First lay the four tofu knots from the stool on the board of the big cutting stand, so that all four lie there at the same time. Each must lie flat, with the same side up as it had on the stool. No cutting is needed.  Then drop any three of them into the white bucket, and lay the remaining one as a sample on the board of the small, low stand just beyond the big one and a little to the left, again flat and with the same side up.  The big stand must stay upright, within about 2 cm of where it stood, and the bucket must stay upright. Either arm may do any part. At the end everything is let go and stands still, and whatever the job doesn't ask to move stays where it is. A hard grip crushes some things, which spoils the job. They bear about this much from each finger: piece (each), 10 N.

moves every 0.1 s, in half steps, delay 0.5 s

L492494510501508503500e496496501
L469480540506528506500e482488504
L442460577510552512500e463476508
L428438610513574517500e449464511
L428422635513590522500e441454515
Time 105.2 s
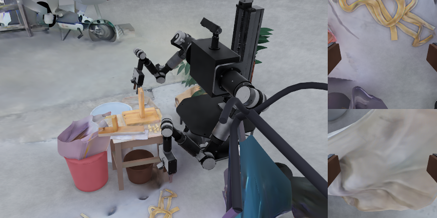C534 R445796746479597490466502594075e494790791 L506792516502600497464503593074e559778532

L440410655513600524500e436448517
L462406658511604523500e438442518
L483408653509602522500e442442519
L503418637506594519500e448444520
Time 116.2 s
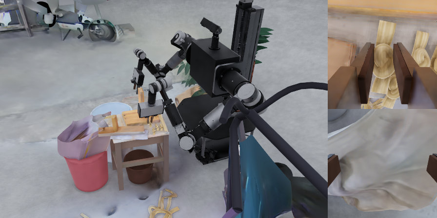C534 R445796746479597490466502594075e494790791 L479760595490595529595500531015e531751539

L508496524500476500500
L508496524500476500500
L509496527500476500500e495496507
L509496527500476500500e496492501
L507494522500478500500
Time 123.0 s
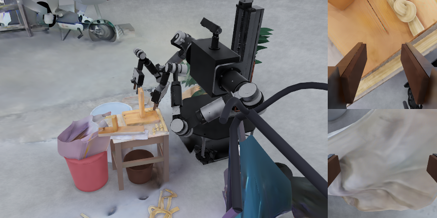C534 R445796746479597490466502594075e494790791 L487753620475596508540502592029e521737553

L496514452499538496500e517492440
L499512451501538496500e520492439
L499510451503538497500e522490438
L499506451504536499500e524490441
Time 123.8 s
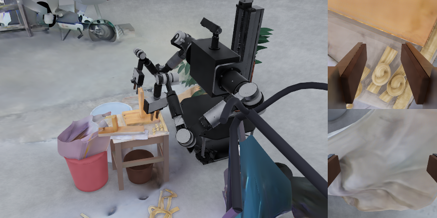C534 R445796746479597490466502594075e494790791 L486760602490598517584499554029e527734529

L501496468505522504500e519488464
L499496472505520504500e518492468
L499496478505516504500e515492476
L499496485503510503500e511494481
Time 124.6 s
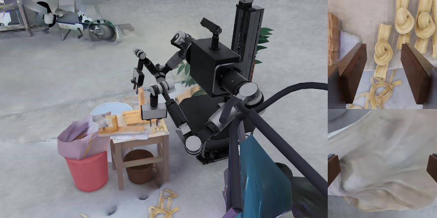C534 R445796746479597490466502594075e494790791 L486759586496596529599499514029e536730510

hold
hold
L500510506502502501500
L500520511502504501500
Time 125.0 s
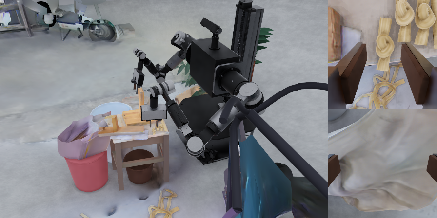C534 R445796746479597490466502594075e494790791 L486759584496595530599500511029e538729508

L502524511e497542525
L501524509e498546529
L501516509501502498500
L501512503
L499516502
L500516500e504526512
L500514500e504526512
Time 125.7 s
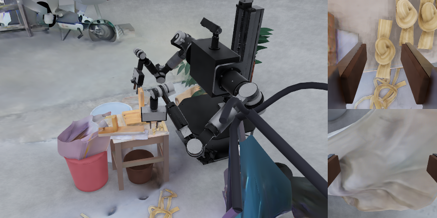C534 R445796746479597490466502594075e494790791 L486763586497595531600501509029e538734511

L501510503500500500495
L502506501500500500495
L500502500500500500495
L500500500500500500495
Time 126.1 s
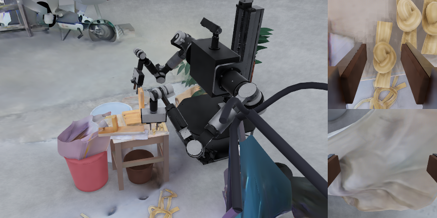C534 R445796746479597490466502594075e494790791 L486766587497595531600500509029e538738512

L500500500500500500495
L500500500500500500495
L500500500500500500495
L500500500500500500495
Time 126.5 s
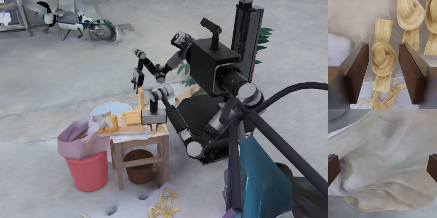C534 R445796746479597490466502594075e494790791 L486768587498595531600500509025e538741514

L500490500
L500478500
L498474499
L499474497
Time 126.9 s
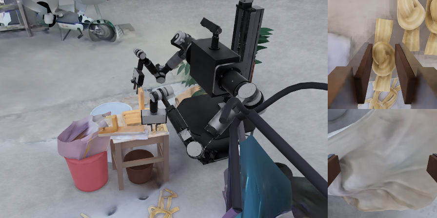C534 R445796746479597490466502594075e494790791 L486768587497595531600500509018e538741514

L501474496
L499476496e493496508
L498486499e495502509
L499496502
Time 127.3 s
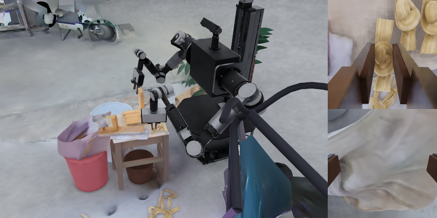C534 R445796746479597490466502594075e494790791 L486765587498595531600500508014e538739514

hold
hold
L502498511500488500500
L503496522500476500500
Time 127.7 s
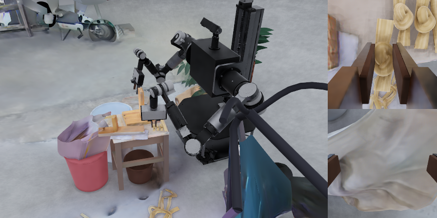C534 R445796746479597490466502594075e494790791 L486760586498595530600500508014e536737514

L503496527500476500500
L503496527500476500500
L503496527500476500500
L503496527500476500500
L503496527500474500500
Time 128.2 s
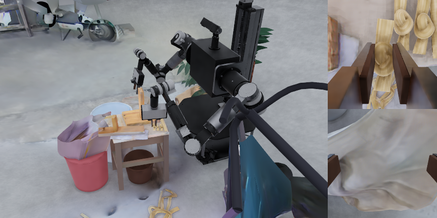C534 R445796746479597490466502594075e494790791 L486760588495595530599500515014e536737516

L503496527500474500500e490518533
L503496527500476500500e489520536
L504496529502476501500
L502496529500474500500
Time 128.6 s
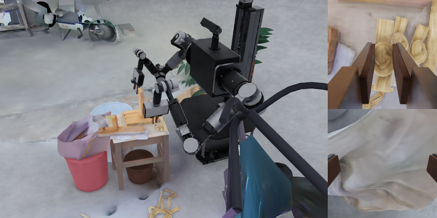C534 R445796746479597490466502594075e494790791 L487759592491595529595500532014e534739518

L503496527500476500500
L503494527500476500500
L503496527500474500500e489518547
L503496527499476502500e489522553
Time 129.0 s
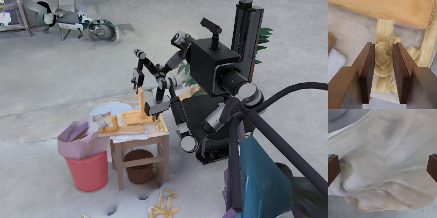C534 R445796746479597490466502594075e494790791 L487758599484595526585500552014e532741525

L504496529502476501500
L504496529502476501500
L503496527500476500500
L503496527500474500500
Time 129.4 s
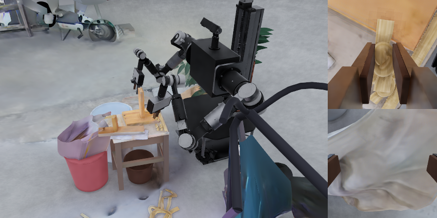C534 R445796746479597490466502594075e494790791 L488757604479595522573500568014e529742532

L503494527500474500500e492508552
L503494527500476500500e492508552
L504496531500476500500
L504496529500474500500
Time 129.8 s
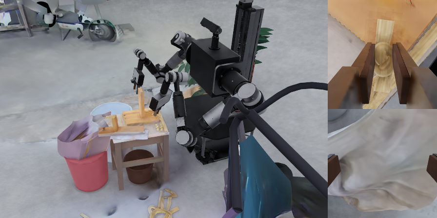C534 R445796746479597490466502594075e494790791 L488756610475595518559500581014e527745542

L503496527500474500500
L501496526500474500500
L501496528502472501500
L498498529502472501500
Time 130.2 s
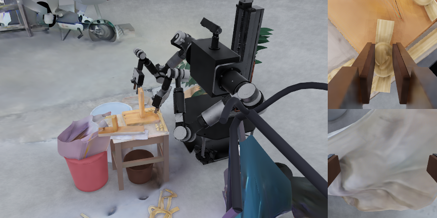C534 R445796746479597490466502594075e494790791 L489755616472595512541500591014e525745552

L496498528500472500500
L493498525500470500500
L492498527500470500500e491480531
L491500524501474498500e490476522
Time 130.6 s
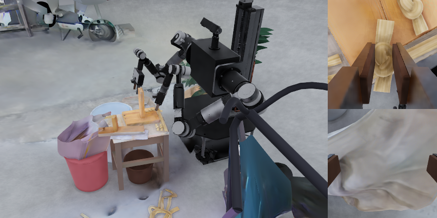C534 R445796746479597490466502594075e494790791 L489754620470595507524501597014e523744560

L486498521500476500500
L484500522500480500500
L482502521500484500500
L481502518500486500500
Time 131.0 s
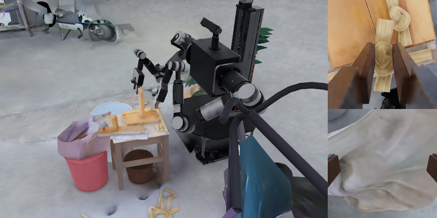C534 R445796746479597490466502594075e494790791 L488754627469595500498500600014e523743570

L481500517500486500500e490472505
L480502514500488500500e488468498
L476502513500490500500
L475504510500490500500
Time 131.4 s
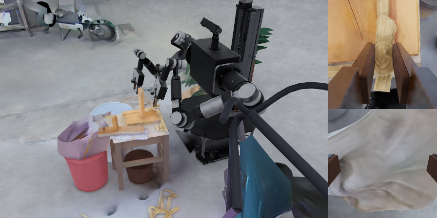C534 R445796746479597490466502594075e494790791 L485754632470595494481500598014e521739576

L476506506497492501500
L476508502
L475510499
L478512496
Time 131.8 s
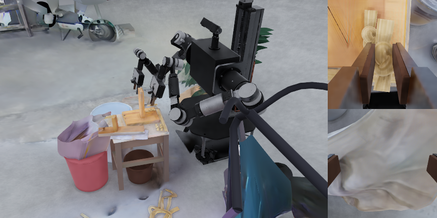C534 R445796746479597490466502594075e494790791 L481754635471595492472500596014e520734577

L478514496
L481518495
L485520495e508524507
L491518497e509528510
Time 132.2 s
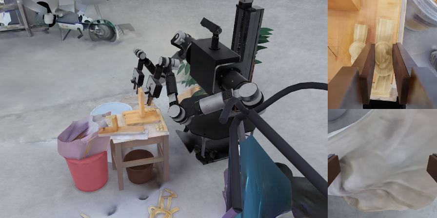C534 R445796746479597490466502594075e494790791 L475756637471595490468500595014e518730577

L496516501
L498510499501500498516
L500504500500498500516
L500500500500500500505
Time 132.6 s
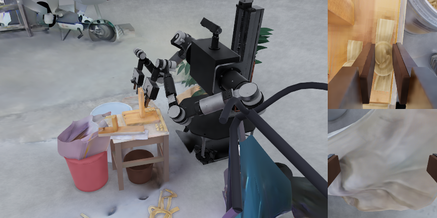C534 R445796746479597490466502594075e494790791 L471759636470595489467500595014e518730576

hold
hold
hold
L504490501
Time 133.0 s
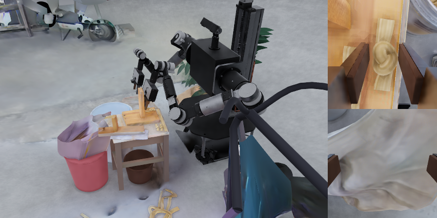C534 R445796746479597490466502594075e494790791 L470762635471595490467500594027e519734577

L509480503
L512476502502504501500
L513478500500508500500
L515480499500514500500
L516482497500520500500
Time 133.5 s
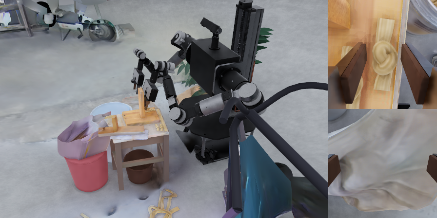C534 R445796746479597490466502594075e494790791 L470761635471595490467500595029e519733577

L517484493500524500500
L520484492500528500500e504514484
L520486492500528500500e504516484
L519488494502528501500
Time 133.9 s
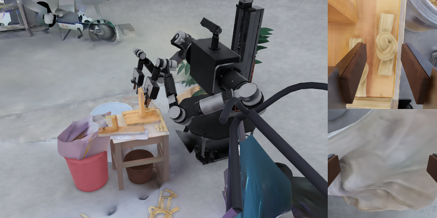C534 R445796746479597490466502594075e494790791 L473757636471595491472500596029e519731576

L518488492500528500500
L519486490500528500500
L520486490500530500500
L520486492500530500500
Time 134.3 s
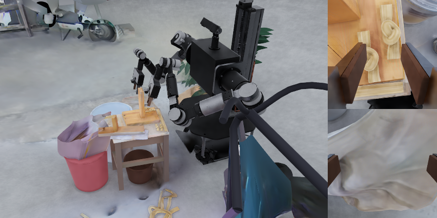C534 R445796746479597490466502594075e494790791 L477753635470595497491500600029e519732572

L520486492500528500500e503508486
L518486492500528500500e502508488
L510494497500516500500
hold
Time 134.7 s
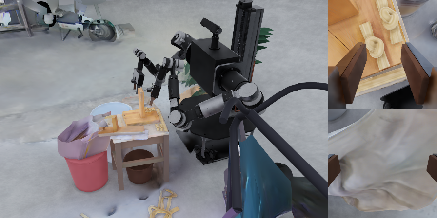C534 R445796746479597490466502594075e494790791 L480751633469595503510500599029e519733568

hold
hold
L501500498e501500496
L501506492498508499500e500502487
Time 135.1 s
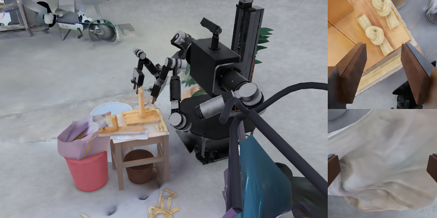C534 R445796746479597490466502594075e494790791 L485748632471595510533500594029e519734564

L500512483497516497500e503502474
L499516474497522497500e504502461
L497520467497528497500e505502451
L499522461496534494500e508502443
L501522456496538494500e510500438
L503522452497540497500e514500431
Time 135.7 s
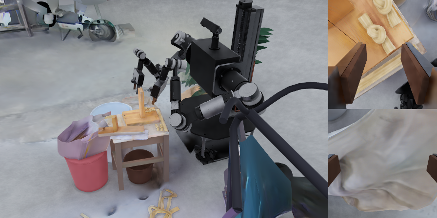C534 R445796746479597490466502594075e494790791 L485749630472595511538501592029e519734561

L504522448499540497500e516498427
L506520447501540496500e520496426
L508516448503540497500e522494427
L510512450503540499500e523492430
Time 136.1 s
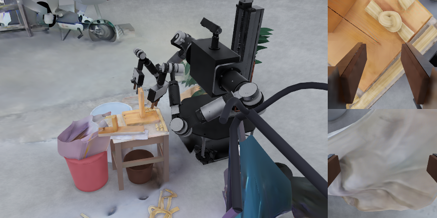C534 R445796746479597490466502594075e494790791 L485753623478597514559501581029e521734551

L509508452504538501500e524490434
L510506455506534502500e525490437
L511504459504530501500e524490445
L508502467504526501500e521490454
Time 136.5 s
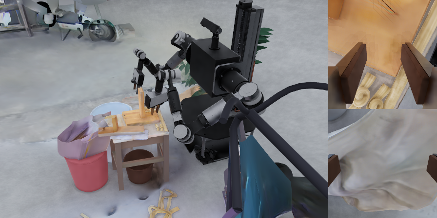C534 R445796746479597490466502594075e494790791 L486757613486597520582500557029e524733536

L506500472505520504500e520492463
L506500479503514503500e515494471
L504500489502508501500e507496486
L501500496e502498494
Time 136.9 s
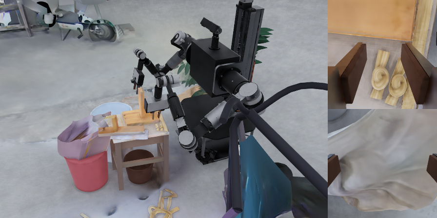C534 R445796746479597490466502594075e494790791 L489759604492596527595499532029e530732522

hold
hold
hold
hold
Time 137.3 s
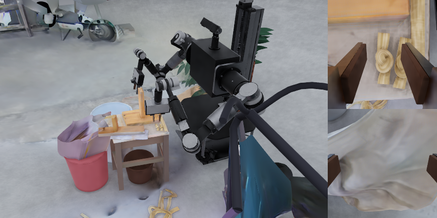C534 R445796746479597490466502594075e494790791 L490759599494595530598500518029e533730515

L498508506486500497495
L497516514474500495495
L496516518472500496500e460508581
L496516518472500496500e463522591
L498520523476502496500
L496522516480502497500
L497518508488500498500e495536549
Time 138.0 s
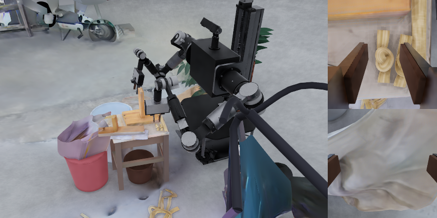C534 R445796746479597490466502594075e494790791 L490761599496597523598500518026e531728518

L501516504e503556544
L502518507
L501516503
L500510500500500500495e508540526
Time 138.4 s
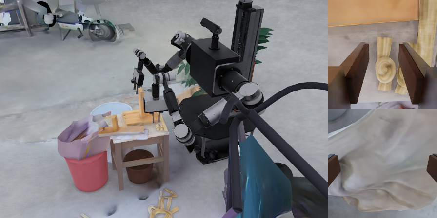C534 R445796746479597490466502594075e494790791 L489765602499600503598500517025e524730533

L500504500500500500495e509544535
L502502505503500499495
L501502503500500500495
L500500500500500500495
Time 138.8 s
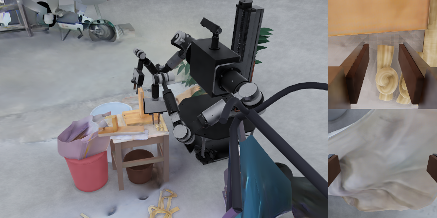C534 R445796746479597490466502594075e494790791 L489768603500600500598500517025e524735540

L500500500500500500495
L499500497500512500495
L498500495500526500500
L498500493500530500500
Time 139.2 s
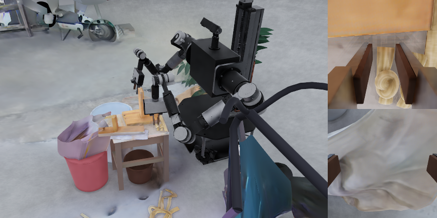C534 R445796746479597490466502594075e494790791 L489769603500600500598500517018e525741544

L498500493500530500500e505516510
L498500493500530500500e505520517
L499502497500528500500
L499500497500516500511
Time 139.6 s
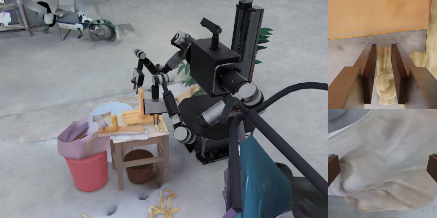C534 R445796746479597490466502594075e494790791 L489769603500600500599500510012e525741544

L500500500500504500511
hold
hold
hold
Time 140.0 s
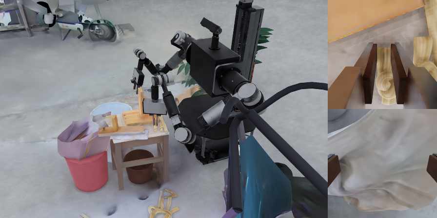C534 R445796746479597490466502594075e494790791 L488769601500600500599500487012e525742544

hold
L500488500
L500478500
L503478497507492498507e503512510
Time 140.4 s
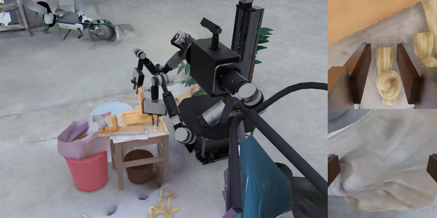C534 R445796746479597490466502594075e494790791 L488769601500600500598500482022e525742543

L509480493515486499507e511524500
L515490493520482499500
L514498490520480497500
L511502493516486497500
L509502493515488501500
L511500493515486501500
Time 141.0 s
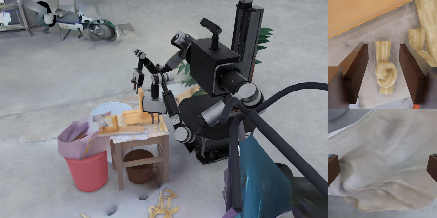C534 R445796746479597490466502594075e494790791 L489765600500600504599500486027e526743544

L512500491513486498500
L508500495511490500500e517514476
L506498494508494501500e512508479
L507498492504496499500
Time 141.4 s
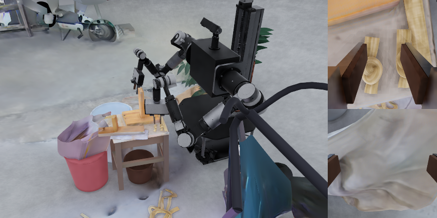C534 R445796746479597490466502594075e494790791 L492764599500598518600500499028e530749540

L506498496504496499500
L505496498
L506496496502498501500
L504496495504496501500
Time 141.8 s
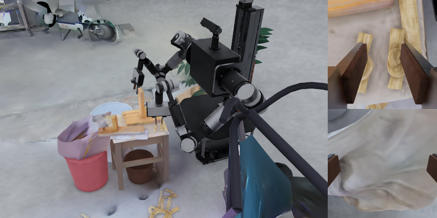C534 R445796746479597490466502594075e494790791 L494764598498596527600500508028e534753537

L503498497
L508492495
L514486490
L506490494
